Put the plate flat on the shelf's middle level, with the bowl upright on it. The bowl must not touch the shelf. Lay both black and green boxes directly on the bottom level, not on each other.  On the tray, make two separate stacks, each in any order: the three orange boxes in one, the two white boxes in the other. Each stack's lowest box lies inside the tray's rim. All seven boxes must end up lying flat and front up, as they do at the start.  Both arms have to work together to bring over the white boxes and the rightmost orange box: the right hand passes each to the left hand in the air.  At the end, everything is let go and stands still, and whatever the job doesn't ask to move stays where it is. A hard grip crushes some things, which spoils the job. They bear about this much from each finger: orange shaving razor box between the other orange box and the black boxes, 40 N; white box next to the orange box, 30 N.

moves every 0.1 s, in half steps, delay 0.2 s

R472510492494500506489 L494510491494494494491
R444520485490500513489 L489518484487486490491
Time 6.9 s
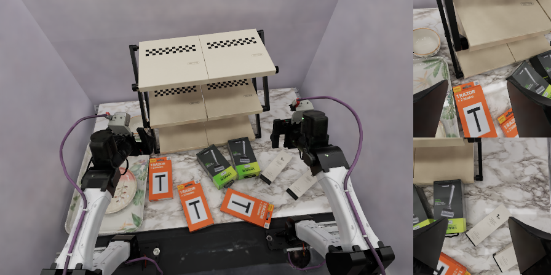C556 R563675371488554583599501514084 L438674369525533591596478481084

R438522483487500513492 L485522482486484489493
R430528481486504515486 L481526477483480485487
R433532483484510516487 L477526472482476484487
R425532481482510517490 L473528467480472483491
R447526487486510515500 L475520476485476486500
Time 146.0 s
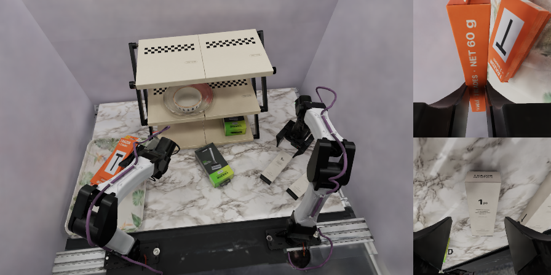C556 R581720380503600505574502432073 L412703356419539544544590501018

R493504477488502504500 L468552499489496533490
R496502484492500502500 L477540495497496524490
R499502490 L484520495503494518490
R500502496 L485518491504492516490
L483518485501492517490
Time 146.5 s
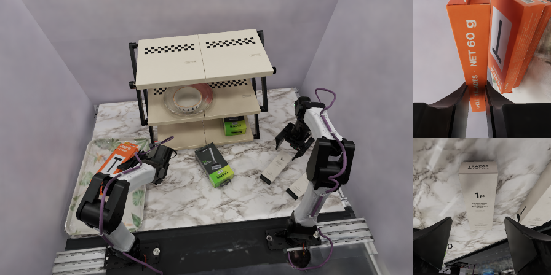C556 R580721377500600498572499431073 L405715358414529543526596488018

L480520479499492518490
L479520476497492517490
L482514475498492515490
L484512476498490515490
L484514476498492515490
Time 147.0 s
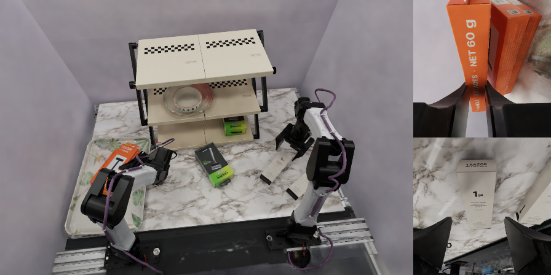C556 R579721376500600497572498431073 L405720360414527544526596490018

L485518475496492514490
L485514475497492512490
L487512476496492511490
L487510476496492511490
L487508476495494509490
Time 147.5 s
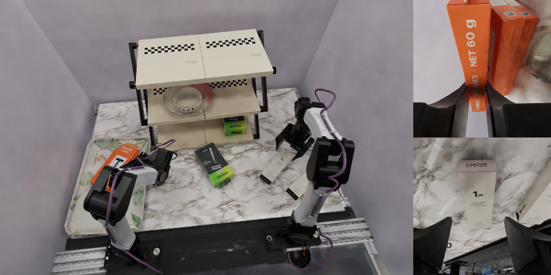C556 R579721376500600497572498431073 L405721360413525543523597491018

L487508476495494509490
L487508476495494509490
L488508477496494507490
L490506482497494505490
L492506486
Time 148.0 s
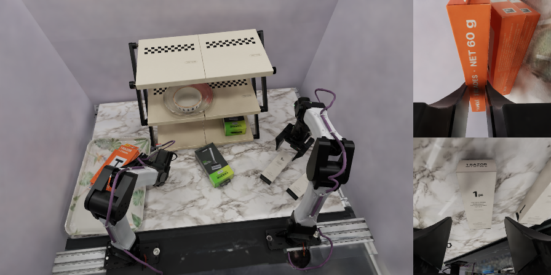C556 R579721376500600497572498431073 L404722359412523542521597491018

L495504490
L497504493
L499504497
hold
hold
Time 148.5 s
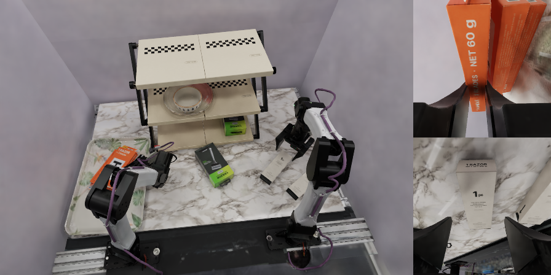C556 R579721376500600497572498431073 L403722357411521540519598491018

hold
hold
R500528500 L501502503497502501514
R498554499501498498500 L501506503
R497578498 L502508501497502501518
R496590495500496500500 L502506504501502498507
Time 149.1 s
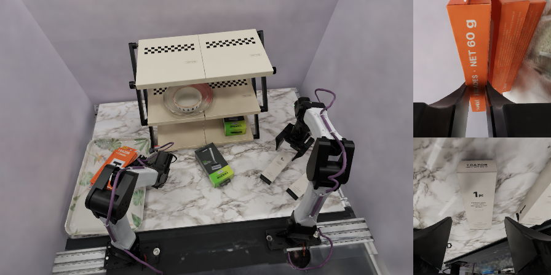C556 R579721376500600498572498431073 L403722357411521540519598491019

R496584502 L505502508504502498513
R498576508 L505500510505502499510
R498550508 L508500510505502499507
R499530506 L512500507505502499500
R496514502 L536488494505502499500
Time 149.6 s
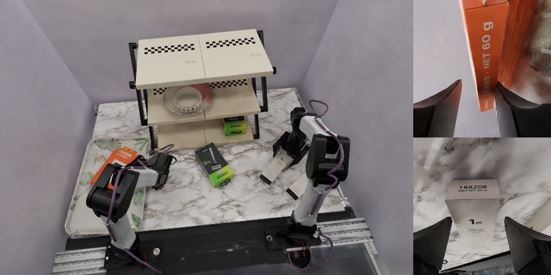C556 R579736375500600497573498431073 L402724355411522539518598488045

R497508498 L561476483505502499500
R497508493 L566446484507502497500
R496508491 L555418482508502495500
R496508491 L528400473505500496500
R497506493 L511416474505498496500
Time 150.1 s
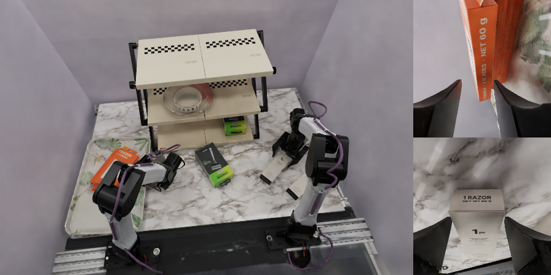C556 R580737377500600499573499432073 L410722355412523541520597488045

R497502498498498499493 L515440479510506480514
R497500501498498499493 L520468479512516465514
R497500501498500499486 L524492479513522452520
R500500500500500500486 L529506483514528445511
R502498501500500500486 L546510493512530444514
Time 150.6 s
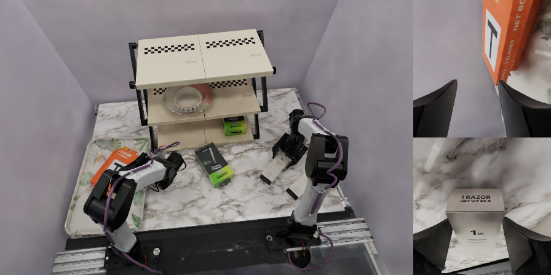C556 R579738376500600498574499432066 L411713349414529542526596489059

R502498501500502500486 L560514497511534443508
R502498501500502500486 L582504496508536444509
R501498503500502500493 L595498490508536444505
R501470503500502500493 L604488486506536448500
R501444503500502500493 L607486478501534452500
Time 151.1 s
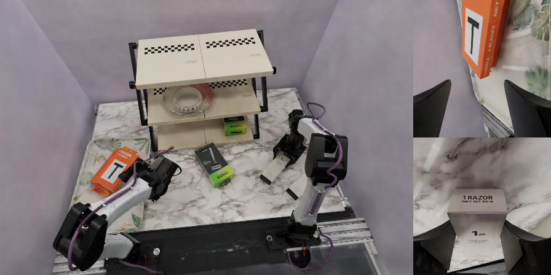C556 R579739376500600498574499433055 L418713344433549556552584488077

R501432503 L592484479500526458500
R498412499 L593476481501522459500
R495398492 L596468483502522457500
R491390488 L597466482504522458500
R465398481505500503490 L598464480505522456500
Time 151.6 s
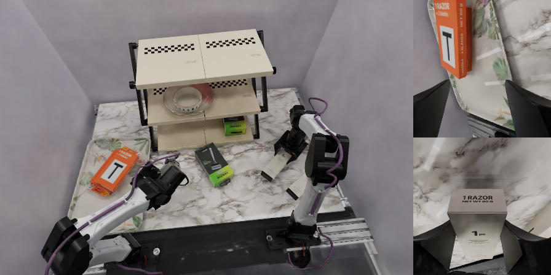C556 R579734378500600498574498433055 L432713340455561565565572476078

R436416471507500504490 L597466479504522455500
R417432464506500506490 L594466480502522457500
R407450465504500509490 L592466479502524457500
R406466462503504511490 L592466479502524457500
R404476461502506513490 L592466476502526457500
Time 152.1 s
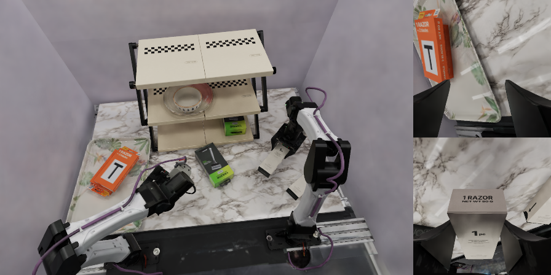C556 R571719377500600501576500435055 L448710335478569569574558465078

R400478461503506514490 L593466477501528456500
R399474467508506514490 L595466478502528454500
R398472471510508515490 L596466481503528453500
R398472476512508514490 L593466481503528453500
R399474479511508516490 L590468482504528455500
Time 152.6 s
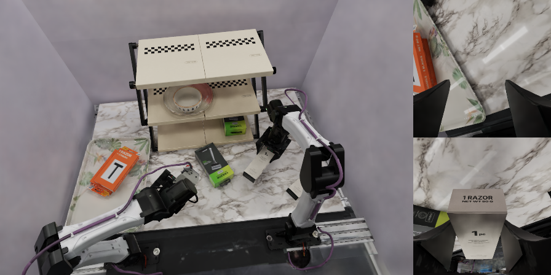C556 R554718371498600500578502438055 L459709330499573568575546453078

R399474479511508516490 L584470481501528459500
R399474479511508516490 L568476485502522466500
R400474480511508516490 L552478492502516473500
R399474479511508516490 L539478498503510479500
R400474480509508517490 L533478499506510483500
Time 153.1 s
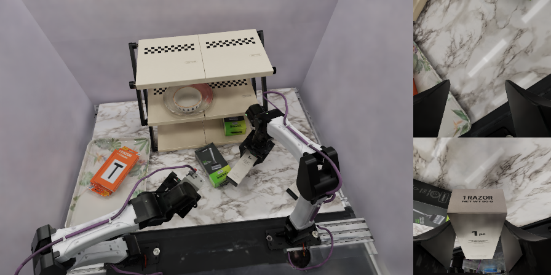C556 R536716366494600505579507439055 L469707326518573566576533444078

R399472481510508518490 L531478500505508484500
R400470484510508518490 L531478500505508484500
R395468488510508518490 L528480500506508487500
R396468494510508518490 L521484501504506489500
R403472498510508518490 L512488503503504495500
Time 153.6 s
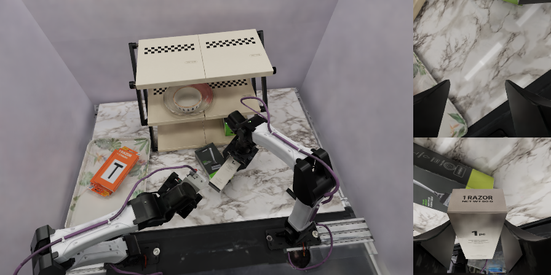C556 R519715360490599508579512440055 L471706326523572566576529442078

R422480502508508514490 L503494502
R436482501507508511490
R445480506507508511490
R451480508507506511490
R455480508507506511490
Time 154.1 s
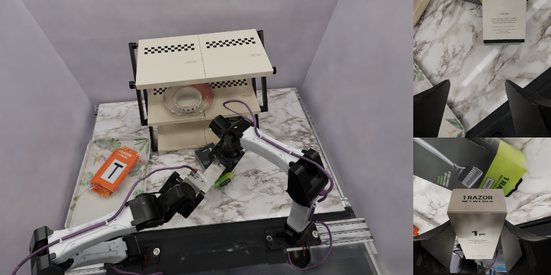C556 R505714357485598511578518441055 L474705326527569567576527441078

R460482508505504510490
R463482508506504509490
R463480508506504509490
R465480507506504509490
R465480507505504510490
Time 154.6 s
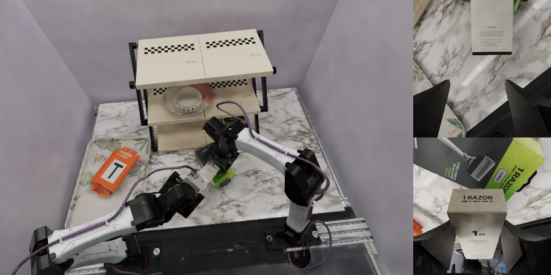C556 R500713357484598512578520440055 L473705326527569567576527441078

R473482510505504510490
R478482510505504510490
R480482509505504508490
R482484510505504508490
R483484509505502508490
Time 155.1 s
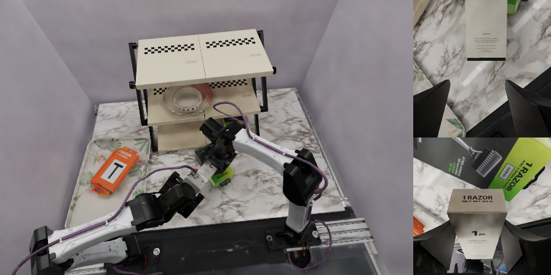C556 R497713356483598513577521440055 L473705326527569567576527441078

R483484509505502508490
R486484508503502507490
R487486506503502507490
R492492502
hold
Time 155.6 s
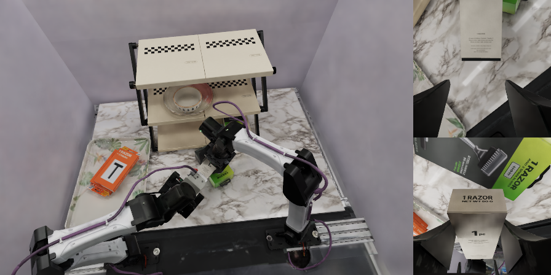C556 R496712357482597514577523440055 L473705326527570566575528440078

hold
hold
hold
R502500497
hold
R502502497
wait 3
L515508521
R504502498 L528518543
L542526563
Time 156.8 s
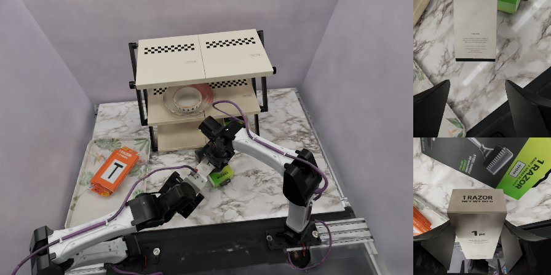C556 R495711358481597516576525439055 L473705326527570566575528440078

L552526573
L555514568503504490500
L556506562506506487500
L544496543506506487500
L531492526506506487500
